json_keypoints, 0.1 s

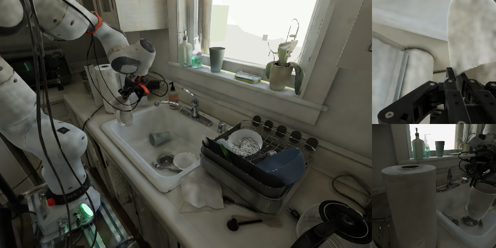R 378 267 184, -11 61 -79, -96 -26 -6, 6. Camera 4 -594 577, 58 61 -54, 73 -69 -1
{"arm": {"points": [391.4, 193.5, 278.1, 390.4, 269.8, 184.6, 365.6, 263.2, 183.0]}}

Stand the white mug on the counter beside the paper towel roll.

{"arm": {"points": [369.9, 233.1, 292.1, 375.6, 308.7, 198.6, 355.7, 307.0, 198.1]}}
